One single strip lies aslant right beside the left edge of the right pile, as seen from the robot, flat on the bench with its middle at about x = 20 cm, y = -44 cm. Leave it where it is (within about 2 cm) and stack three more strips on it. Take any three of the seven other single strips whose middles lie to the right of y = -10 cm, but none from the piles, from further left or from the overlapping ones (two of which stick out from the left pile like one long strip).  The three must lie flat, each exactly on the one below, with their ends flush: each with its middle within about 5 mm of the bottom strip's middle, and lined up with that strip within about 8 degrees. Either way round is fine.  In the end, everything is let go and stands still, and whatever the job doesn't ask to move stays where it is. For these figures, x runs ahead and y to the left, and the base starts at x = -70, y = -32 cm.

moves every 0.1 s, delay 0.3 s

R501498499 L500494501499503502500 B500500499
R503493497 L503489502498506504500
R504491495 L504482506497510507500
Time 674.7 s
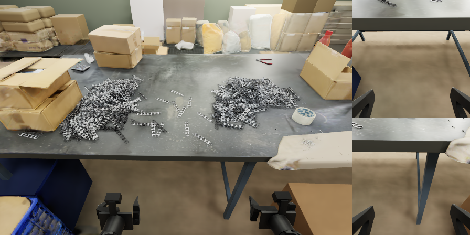C540 R579656323501538593600498499089e574644164 L454658323500537593600501500089e460644164 E500540

R505489494 L504475509496513509500
R507488492 L505471515495516512493
R507487491e508495491 L507468520495518514493
R507486489e509494489 L509469527494521516493e422497558
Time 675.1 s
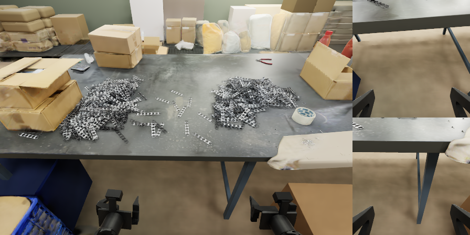C540 R580654322501538593600498499089e574644163 L455654324508543590599507488089e451645168 E500540

R508485488 L513468533493525517500e413489574
R509484487 L515470541491528520493e402478595
R508483487 L515469550489532524494e394462616
R509483487 L517472559487536528492e390444638
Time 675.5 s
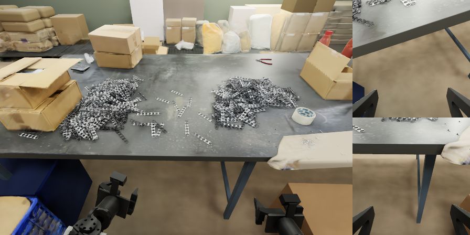C540 R582650318501538593600498500089e577642160 L458645330520551584592519466079e430645182 E500540

R509483486 L517472567485541532495e392425656
R509482486 L516474576483545536493e399407673
R509482486 L515477585480550541495e412392688
R509482486 L513480595478555546492e428381701
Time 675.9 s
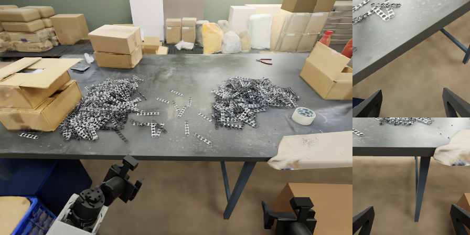C540 R586645313501538593600498499089e578639155 L465640339532558575579527445069e414641201 E500540

R508482485 L510483605476559551495e447372713
R508483486 L506486614474564556493e466366721
R508483487 L502489623472569561495e487359729
R508484488 L497493631471573566493e507355733
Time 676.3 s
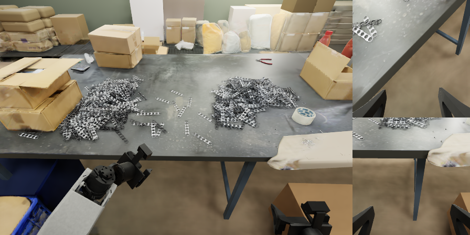C540 R588639308501538593600498499089e579637151 L473639346540563567566530432060e406637217 E500540

R507484487e494493490 L492497639469577570500e528351737
R507482488e494498492 L486503644469579574494e547352736
R506484490 L481511648468582577500e566352734
R504489492e496501494 L475515649468582579495e580352728
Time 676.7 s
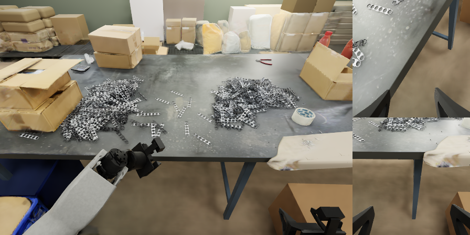C540 R586637303501538592600498499089e573634147 L479640356548569555547532418050e397632238 E500540

R506489491e497503495 L469517651469583580500e594353722
R505489494e497508497 L461519648471581580500e600359712
R502490495e498509499 L457522643471579579500e607362701
R502492497e499510500 L451517636473573577500e604369686
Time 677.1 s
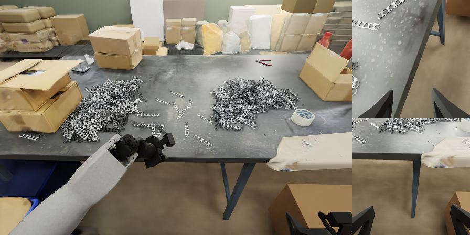C540 R589634300502538592600498499089e572633144 L486643364551575543529533410044e398626254 E500540

R502494498e500510501 L447512629476568573500e602377672
R501496499e501511501 L442507621478563570500e598384657
R501497500e501511502 L438501613480557567500e592391642
R501498500e501510501 L436496604483551563500e586399627
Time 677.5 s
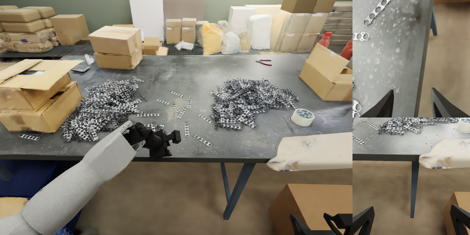C540 R589632299502538593600498499089e571632143 L491648371549582529507530405044e401619268 E500540

R502499500 L435490594485545558500e579406611
L435482585487539553500e571413596
L438475574489532547500e561421581
L442471563492526541500e551430566
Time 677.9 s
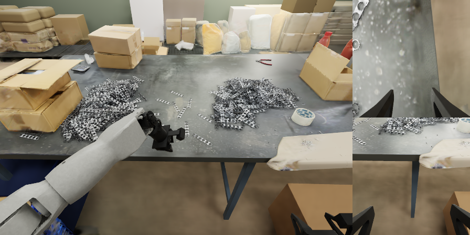C540 R589631299502538593600498499089e571632143 L491654381539591515481524405044e409610283 E500540

L450470552494520533500e541442552
L459472540496514526500e531455538
L472477529498508517500e521469525
L488483517500503508500e511484513
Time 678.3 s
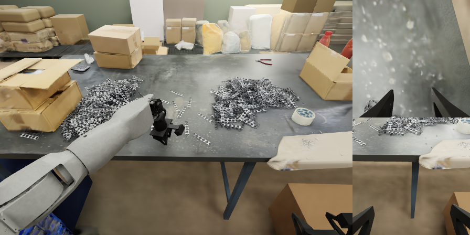C540 R589630299502537593600498499089e571632143 L483653392516599503457509410044e418598297 E500540

L499494505
L500505498
L498508497
L499506497
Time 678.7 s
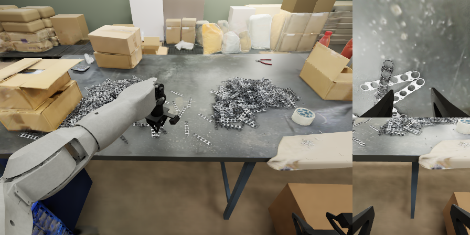C540 R589630299502537593600498499089e571632143 L476645400502600501450502413044e424589304 E500540

L499504499
L499502500
hold
hold
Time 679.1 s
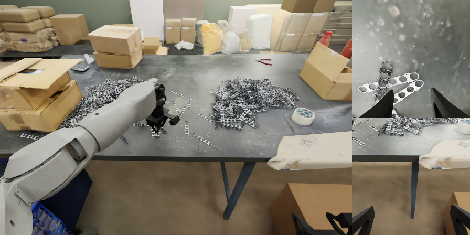C540 R589630299502537593600498499089e571632144 L476646400501600501450501413044e424589304 E500540

B505500500
B510500500
B515500500
B518500500
B520500500
B520500500
B520500500
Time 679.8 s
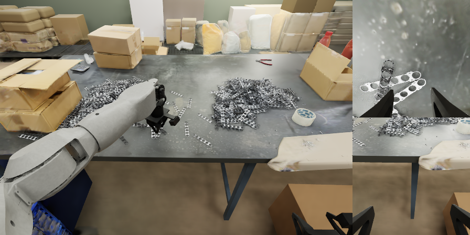C540 R589630300502537593600498499089e571632145 L476646401501600501450501414044e424589305 E500540

B520500500
B520500500
B520500500
B521500500
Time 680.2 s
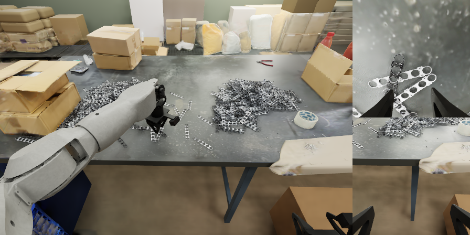C540 R589630298503537593600498497089e569632143 L477646401501600501449501414044e424589306 E500540

B521500500
B521500500
L500502500 B520500500
B520500500
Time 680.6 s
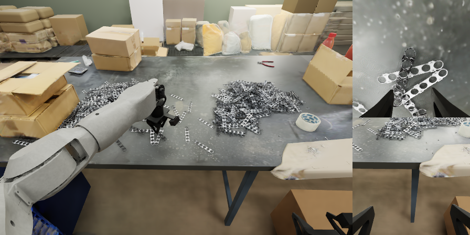C540 R591630300503537593600498498089e571632145 L478646402501600501449501414044e426589307 E500540

B520500500
B520500500
B520500500
L500502500 B520500499
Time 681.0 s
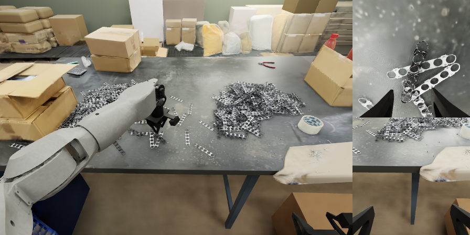C540 R589630302502537593600498499089e571632146 L476646403501600501450501414044e424590307 E500540

B520500500
B520500500
B521500500
B521500500
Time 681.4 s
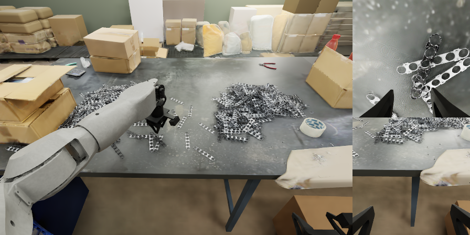C541 R597628299502537593600498499089e579630144 L484644400501600501450501413044e432588304 E500540

L500502500 B521500500
B520500500
B520500500
B520500500
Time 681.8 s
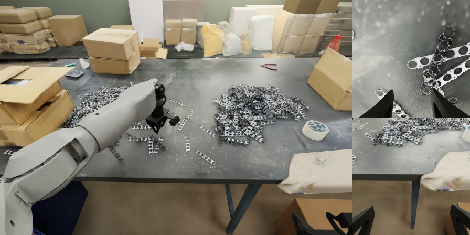C540 R594631301503537593600498498089e575633146 L482647403501600501449501414044e430591307 E500540

B520500500
B520500500
B520500500
B520500500
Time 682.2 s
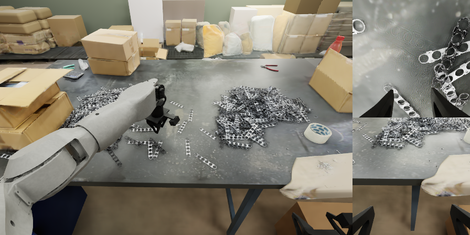C540 R594629301502537593600498499089e577631145 L480645401501600501450501413044e429588305 E500540

B520500500
B521500500
B521500500
B521500500
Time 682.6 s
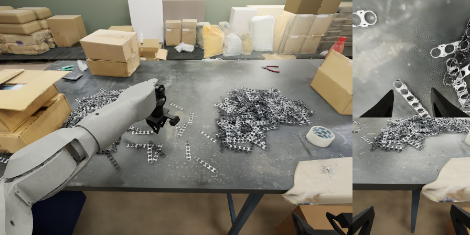C540 R591630298503537593600498498089e572632143 L479646400501600501449501414044e426590305 E500540

B520500500
B520500500
B520500500
B520500500
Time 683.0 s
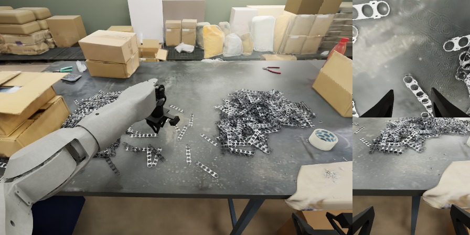C540 R597628303501537593600498500089e581630147 L482644403501600501451501413044e432588306 E500540

B520500500
B520500500
B520500500
B520500500
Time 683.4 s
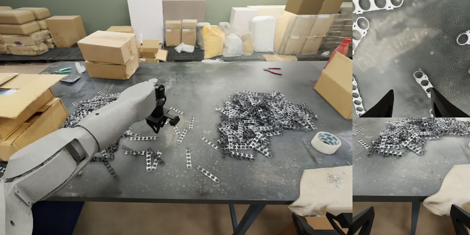C540 R593626298502537593600498498089e575628142 L480642399501600501450501414044e428585303 E500540

B520500500
B520500500
B521500500
B521500500
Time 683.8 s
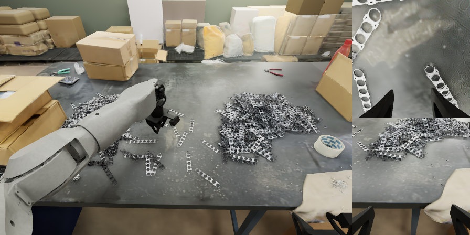C540 R589629301502537593600498499089e571631145 L475645401501600501450501413044e424588306 E500540

B521500500
B520500500
B520500500
B520500500
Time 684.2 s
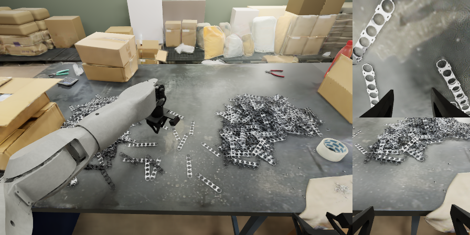C540 R592631300502537593600498499089e574633145 L479647401501600501450501414044e427591305 E500540

B520500500
B520500500
B520500500
B520500500
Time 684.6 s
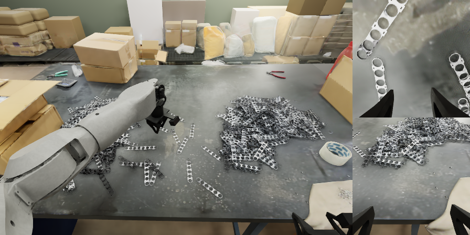C540 R590634297501537593600498499089e573636142 L476650397501600501450501413044e425594301 E500540

B520500500
B521500500
B521500500
B521500500
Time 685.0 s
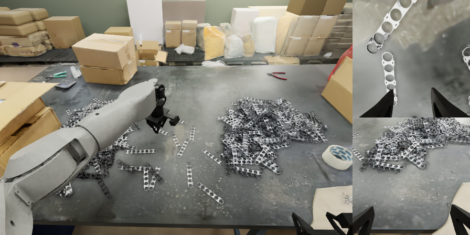C540 R594628300501537593600498499089e577630144 L480644400501600501450501413044e429588303 E500540

B520500500
B520500500
B520500500
B520500500
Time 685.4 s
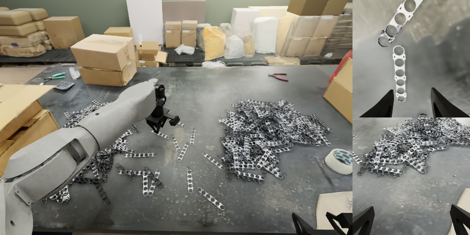C540 R592628301502537593600498499089e574630146 L479644402501600501450501413044e427588306 E500540

B520500500
B515500500
B510500500
B506500500
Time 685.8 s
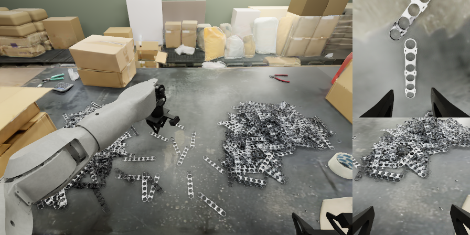C540 R592630301502537593600498499089e574632145 L478646401501600501450501413044e427589305 E500540

hold
hold
hold
hold
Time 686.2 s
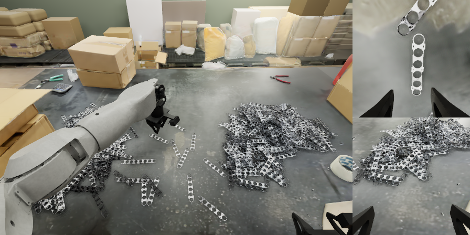C540 R590631300502537593600498498089e571633145 L477647402501600501450501414044e425591306 E500540

L500505499
L500507498
L499508497
L499510497
L500510497e496498500
L499508498e496495501
L498506499
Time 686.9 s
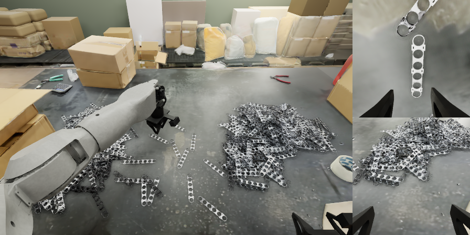C540 R590631300502537593600498498089e571633145 L477649401501600500449501414044e425591305 E500540

L499502502
L500502501
L499505500
L499507499
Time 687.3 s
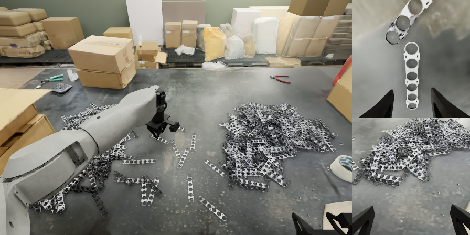C540 R590631300502537593600498498089e571633145 L477653399500600500448499414044e424591305 E500540

L499507499e497497501
L499509499e498497501
L498508499
L500504501
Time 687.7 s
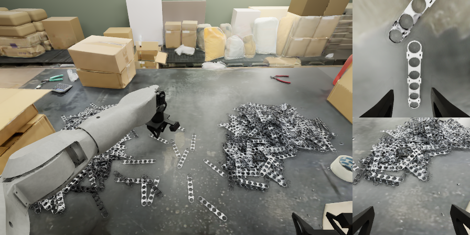C540 R590631300502537593600498498089e571633145 L477654399501600500448501414044e423591305 E500540

L501505501
L500507500
L500507500
L500508500500501500500
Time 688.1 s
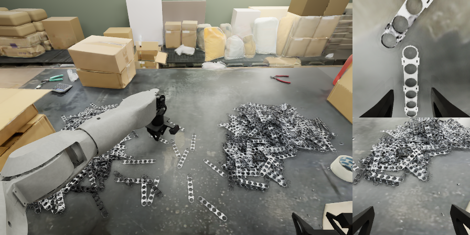C540 R590631300502537593600498498089e571633145 L476657399500600500448500414044e423591305 E500540

L500510499
L500509499
L502509499e501499501
L502510500e502499502
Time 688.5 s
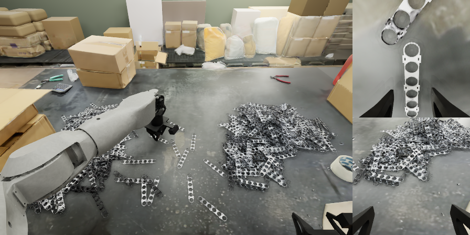C540 R590631300502537593600498498089e571633145 L475658399500600500449500414044e423591305 E500540

L502506500
L502506500
L502509500
L502509500
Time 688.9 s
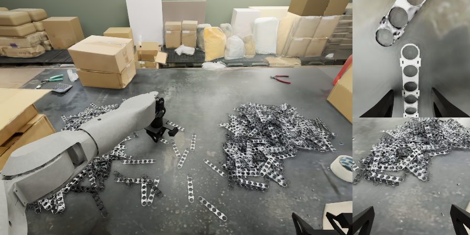C540 R590631300502537593600498498089e571633145 L475660399500600501449500414044e423590305 E500540

L500500500
hold
hold
L501502500
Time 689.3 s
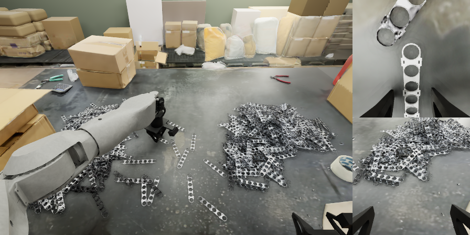C540 R590631300502537593600498498089e571633145 L475660399500600500449500414043e424590305 E500540

L501502500
L501502500
L501503500500500500495
L501504500500500500495
L501504500500500500495
L500503500500500500495
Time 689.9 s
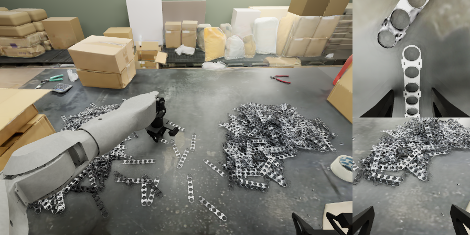C540 R590631300502537593600498498089e571633145 L476660399500600500448500414041e424590305 E500540

L499503500500500500495
L500503500500500500495
L500503500500500500495
L500503500500500500495
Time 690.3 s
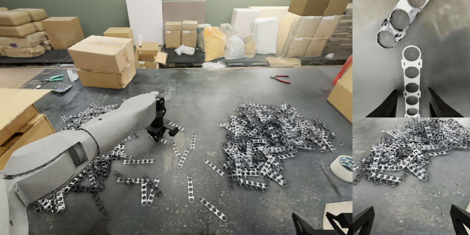C540 R590631300502537593600498498089e571633145 L476660399500600500448500415035e424590305 E500540

L499503500500500500495
L499503500500500500495
L499503500500500500495
L500502500500500500495
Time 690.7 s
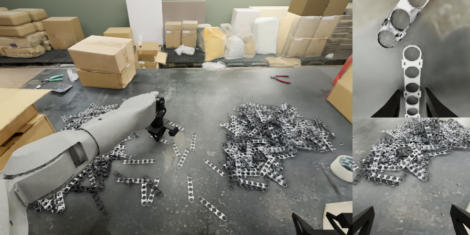C540 R590631300502537593600498498089e571633145 L476660399500600500448500414027e424590305 E500540

L500503500500500500495
L500502500500500501495
L500503499499500501495
L499502499499500500495
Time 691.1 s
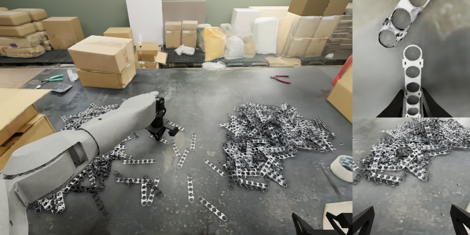C540 R590631300502537593600498498089e571633145 L476660400500600501448501414020e424590305 E500540

L499503499500500500495
L499502499500500501495
L500502499500500500507
L501496499
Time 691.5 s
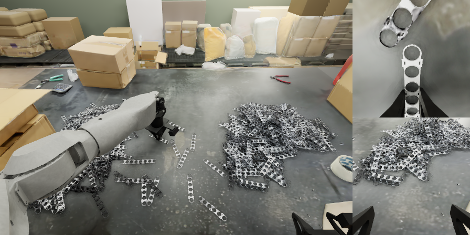C540 R590631300502537593600498498089e571633145 L476660400500600501448501414017e424590305 E500540

L500490499
L504484496500501500500
L508480495500502500500
L519480486501503500500
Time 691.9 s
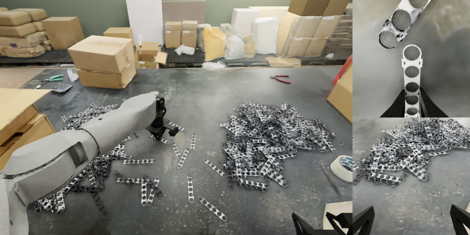C540 R590631300502537593600498498089e571633145 L476660399500600500447500415017e423590305 E500540

L528480479501504499500
L537483470501506499500
L540487466501506499500e493494500
L545490460500507499500e497495501
